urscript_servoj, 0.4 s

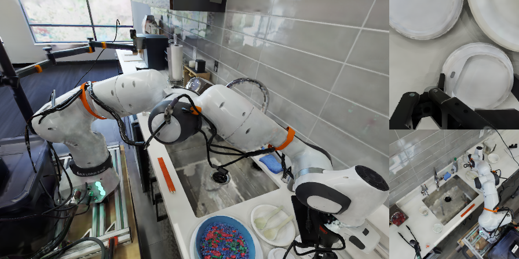R joints -32 67 -11 -54 13 120 -10, 618 -476 10, 0 1 -100, 55 83 1, 81. Camera 129 -602 657, 33 76 -56, 93 -36 5
servoj([-0.5562, 1.1678, -0.1885, -0.9377, 0.2185, 2.0978, -0.1686])
rq_move(21)

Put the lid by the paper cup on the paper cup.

servoj([-0.5165, 1.0168, -0.2038, -1.0674, 0.2098, 2.0736, -0.1512])
rq_move(81)
